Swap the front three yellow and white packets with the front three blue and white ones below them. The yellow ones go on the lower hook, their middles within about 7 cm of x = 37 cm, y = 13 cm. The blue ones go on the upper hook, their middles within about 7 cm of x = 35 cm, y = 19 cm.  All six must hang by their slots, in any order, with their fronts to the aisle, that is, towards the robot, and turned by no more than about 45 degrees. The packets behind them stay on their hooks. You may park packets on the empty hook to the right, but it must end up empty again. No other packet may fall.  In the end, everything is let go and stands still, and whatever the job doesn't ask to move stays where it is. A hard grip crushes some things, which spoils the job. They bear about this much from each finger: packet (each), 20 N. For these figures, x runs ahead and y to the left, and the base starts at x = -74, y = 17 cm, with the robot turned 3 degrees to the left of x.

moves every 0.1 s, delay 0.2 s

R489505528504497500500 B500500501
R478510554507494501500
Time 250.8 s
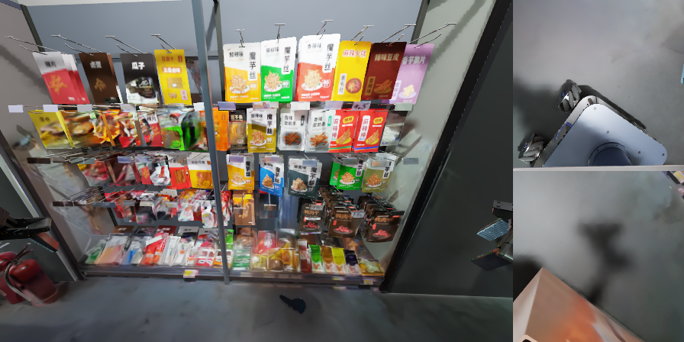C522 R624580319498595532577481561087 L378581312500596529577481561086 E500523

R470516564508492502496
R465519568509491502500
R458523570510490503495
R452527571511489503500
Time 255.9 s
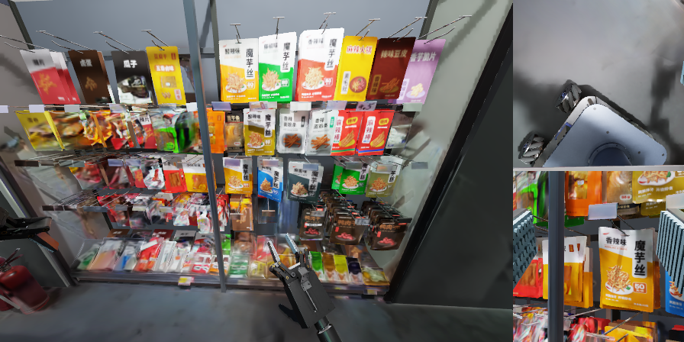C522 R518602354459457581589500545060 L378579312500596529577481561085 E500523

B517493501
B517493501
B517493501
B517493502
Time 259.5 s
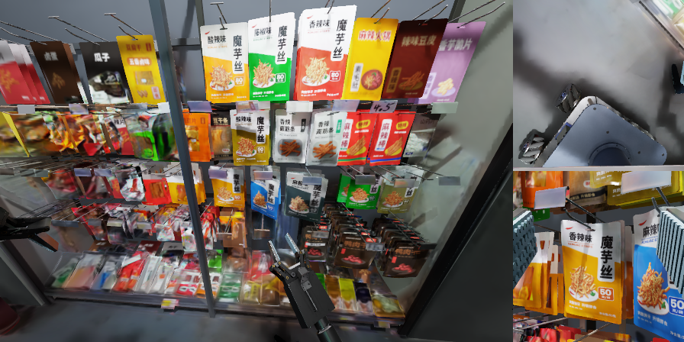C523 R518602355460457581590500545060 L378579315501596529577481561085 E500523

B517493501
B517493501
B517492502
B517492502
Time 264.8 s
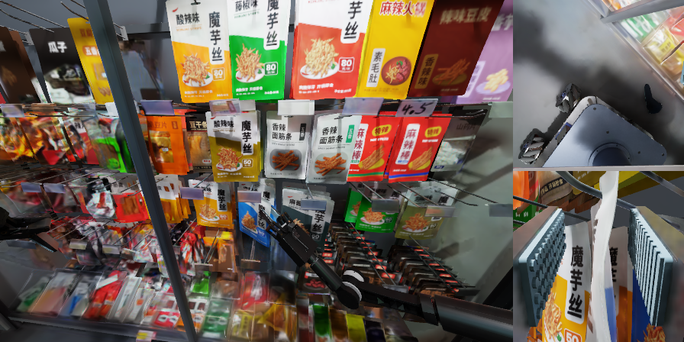C522 R505588380435457563569500572029 L375576313501596529578481560085 E500523

R500500500500500500490
hold
hold
hold
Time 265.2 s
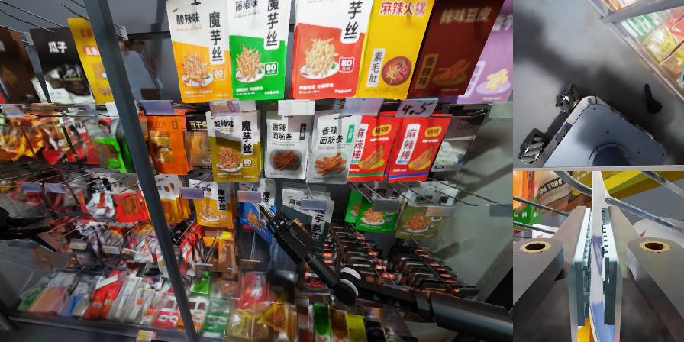C522 R504588381435457563570500572004 L375576313501596529578481560085 E500523

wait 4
R501498494497494502500
R502495487495489503500
R503492484496486503500
R504490483495484504500
R503490481494486504500
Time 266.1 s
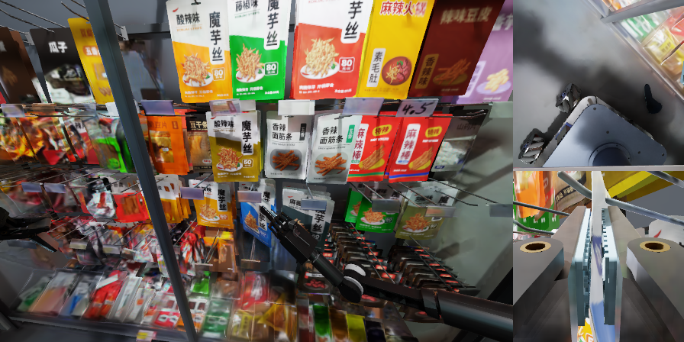C522 R505587377430458557560507579004 L375576313501596529578481560085 E500523

R501491479493488504500
R498504476496492502500
R495516473500495499500
R507520459502499499500
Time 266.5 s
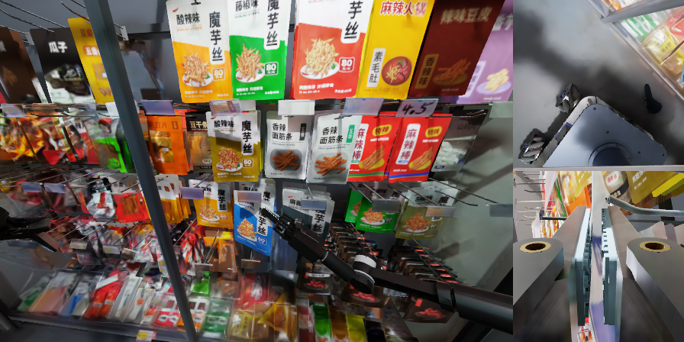C522 R505583369422458546542519589004 L375576313501596529578481560085 E500523

R520519446504503498500
R543516458502502499500
R562513474
R583511484
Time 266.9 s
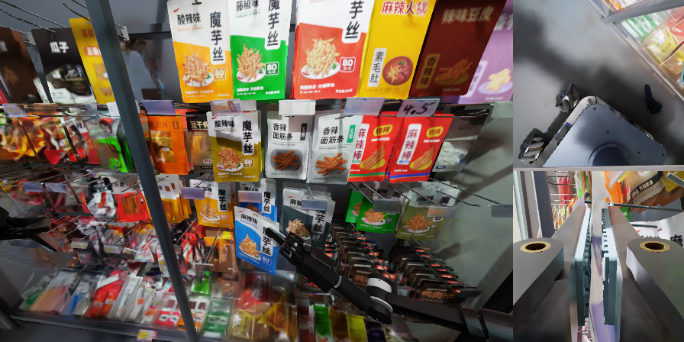C522 R510590350420458543541514590004 L375576313501596529578481560085 E500523

R597509487
R599506488
R596504488500502499500
R592501488500505499500
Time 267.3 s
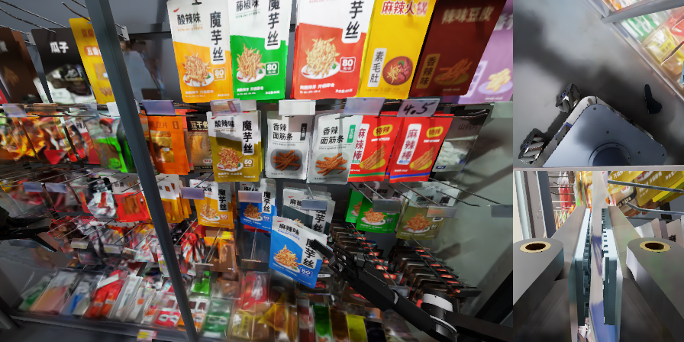C522 R547593342421457543541515590004 L375576313501596529578481560085 E500523

R589499487501506499500
R579498489500507499500
R570498492500508499500
R557498507498508501500
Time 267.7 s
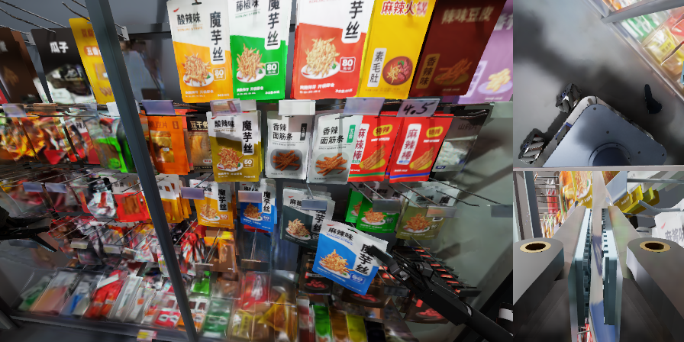C522 R585594337423458548547514587004 L375576313501596529578481560085 E500523

R546498522495508503500
R527496528496505502500
R510494531498502501500
R503490523
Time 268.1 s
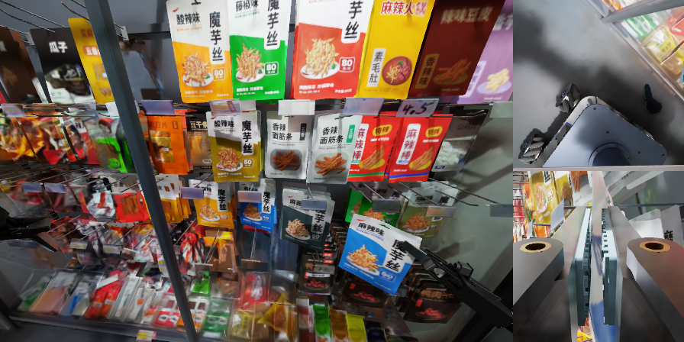C522 R608593342430459558556519581004 L375576313501596529578481560085 E500523

R501486514
R501481509
R501478505
R501487502
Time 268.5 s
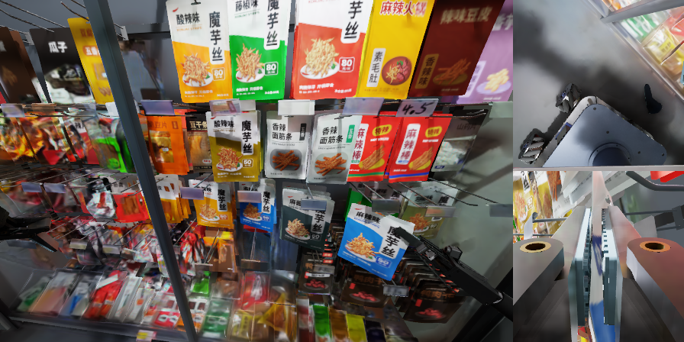C522 R610588351431459560557521580004 L375576313501596529578481560085 E500523

R500496500
hold
hold
hold
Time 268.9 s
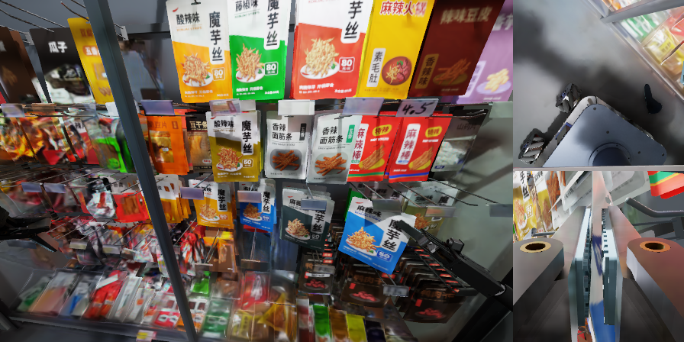C522 R610584352431459560557521580004 L375576313501596529578481560085 E500523

hold
R501500505
R503500510
R503500510
R502500510501500500500
R500502509502500500500
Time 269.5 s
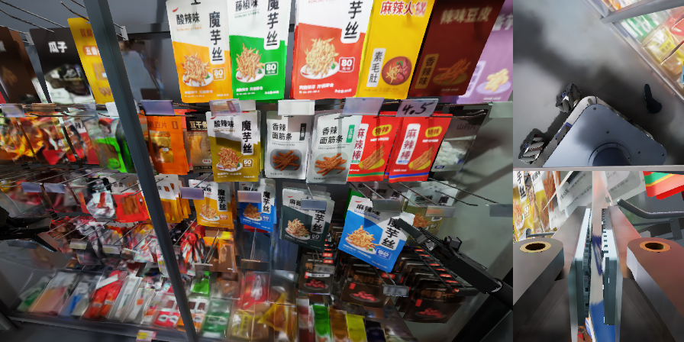C522 R611584353431459560557521580004 L375576313501596529578481560085 E500523

R500503508502501499500
R499506509503504498500
R499509511504508497500
R499508514503510497500
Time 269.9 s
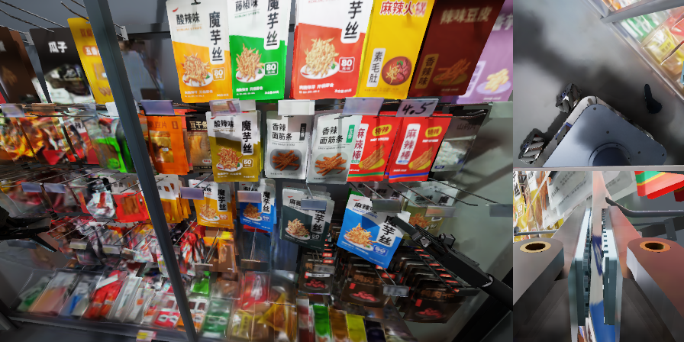C522 R611584357431458559557519580004 L375576313501596529578481560085 E500523

R499507516503510497500
R500505517504508497500
R500504518504506497500
R501503520503505497500
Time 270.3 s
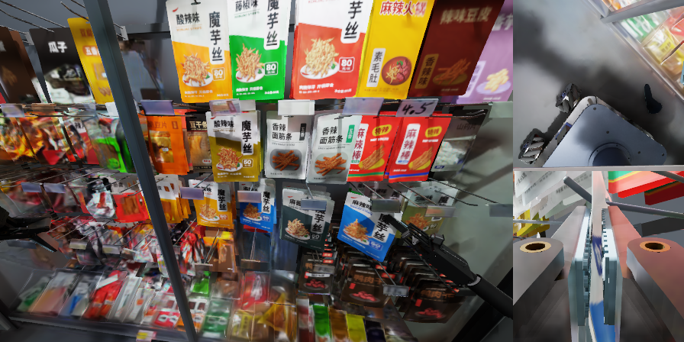C522 R611587364438458566570509571004 L375576313501596529578481560085 E500523

R501502522502504497500
R501501523503503497500
R501501524503503498500
R501500526502502498500
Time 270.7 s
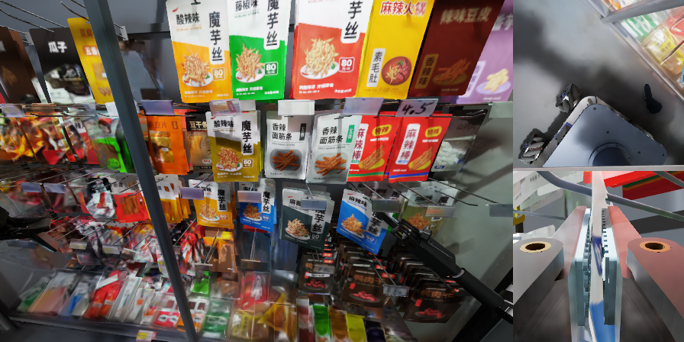C522 R612589372441458569575504566004 L375576313501596529578481560085 E500523

R502500527501501498500
R500500516
R498500504
hold
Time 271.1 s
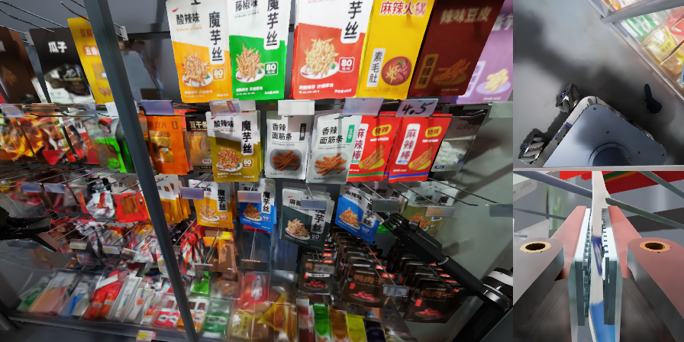C522 R613589384442458570578499563004 L375576313501596529578481560085 E500523

hold
hold
R500500500500500500520
R500500500500500500520
R500500500500500500515
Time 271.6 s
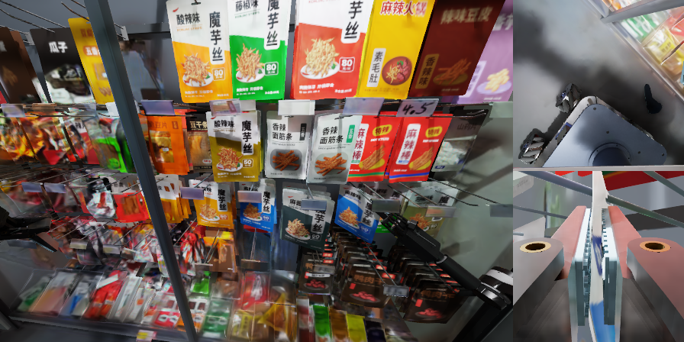C522 R613590385442458570578499563004 L375576313501596529578481560085 E500523

hold
hold
hold
hold
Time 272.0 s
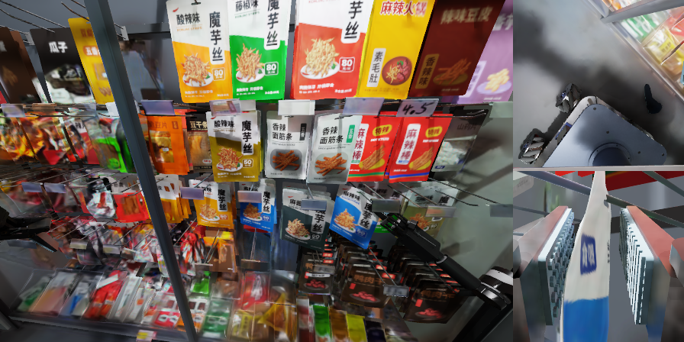C522 R613590385442458570578499563023 L375576313501596529578481560085 E500523

R507505491
R514510483
R520515474
R524519467
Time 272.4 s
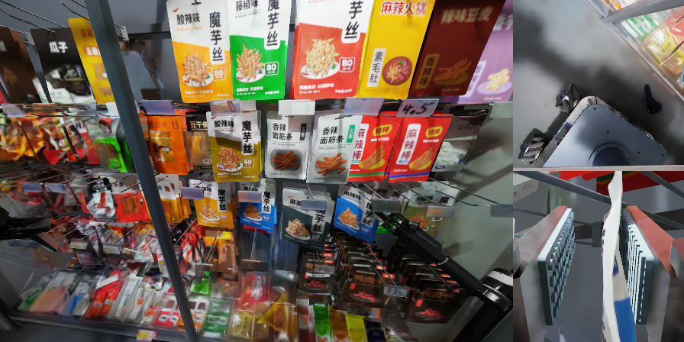C522 R614590382442457569577498564023 L375576313501596529578481560085 E500523

R517516449500497500500
R509511433499495500500
R505508443499496500500
R502507458499496501500
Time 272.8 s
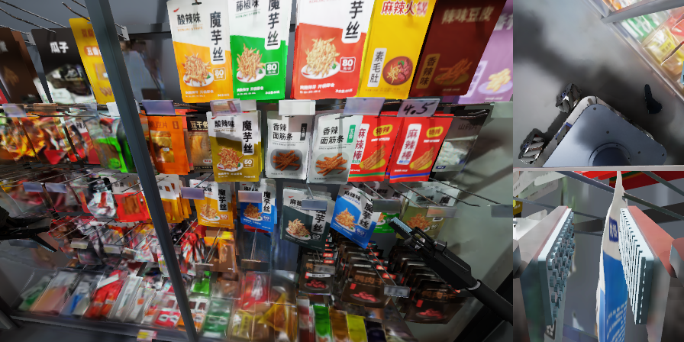C522 R622596363440457568575499566023 L375576313501596529578481560085 E500523

R472505480499501501508
R444504498500507500508
R415503504499511500517
R394502506499514501513
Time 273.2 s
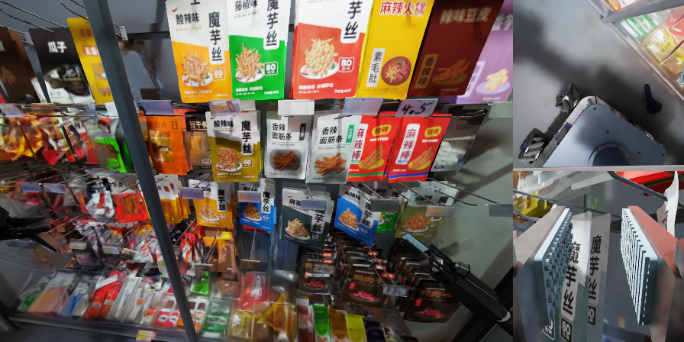C522 R614598349440457567575499566027 L375576313501596529578481560085 E500523

R394502505499515502519
R400502506498515502513
R401503509498517503520
R398503512499519504514
